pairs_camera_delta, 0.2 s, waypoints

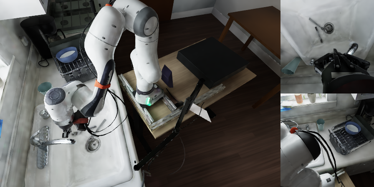R -382 201 802, -24 56 79, 10 83 -55, 0. Camera 922, 0 -57 -82

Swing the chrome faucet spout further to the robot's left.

position x=+0 y=+7 z=+9 rotation rx=-0.3 ry=+0.0 rz=+1.8 grip=+1
